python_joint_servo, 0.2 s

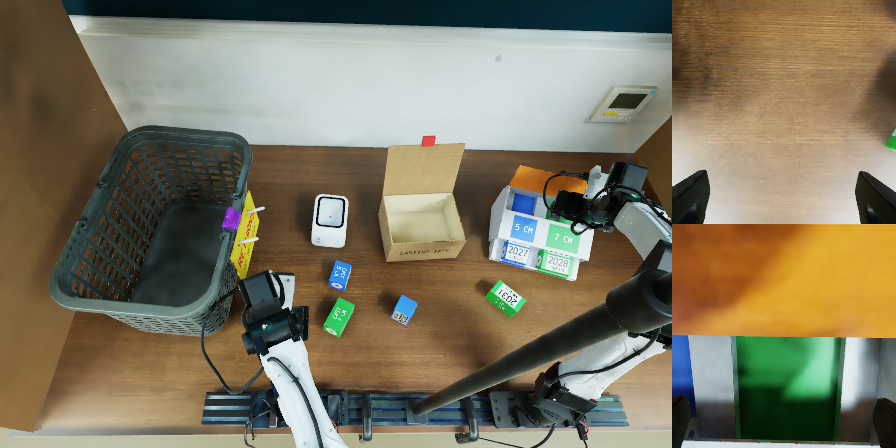R joints -22 105 75 -26 -4 -3, 441 -414 138, 56 -14 -82, -26 -97 -1, 94. L joints 24 41 29 -54 9 22, 166 295 104, 42 1 -91, 2 -100 0, 75. Camera -119 211 940, 54 -3 -84, 0 -100 4
right.servo_j([-0.390, 1.826, 1.310, -0.457, -0.071, -0.059])
right.gripper.move(0.094)
left.servo_j([0.415, 0.717, 0.498, -0.939, 0.158, 0.385])
left.gripper.move(0.075)

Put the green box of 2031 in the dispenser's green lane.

right.servo_j([-0.394, 1.744, 1.342, -0.514, -0.075, -0.061])
left.gripper.move(0.076)
